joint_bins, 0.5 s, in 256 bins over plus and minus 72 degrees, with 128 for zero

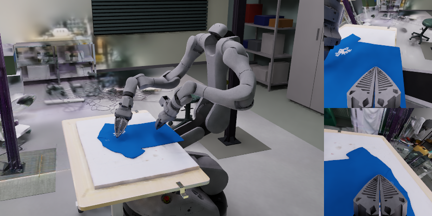R joints -61 -17 -29 -93 -21 -37 55, 624 38 56, 43 59 -69, 90 -35 25, 0. L joints 66 64 42 -139 -39 52 -21, 378 5 56, 22 -61 -76, -96 -27 -6, 0. Camera 961 1686 828, -32 -88 -34, -94 34 0

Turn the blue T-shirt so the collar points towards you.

128 128 128 131 128 132 127 0 129 128 130 129 131 126 128 0
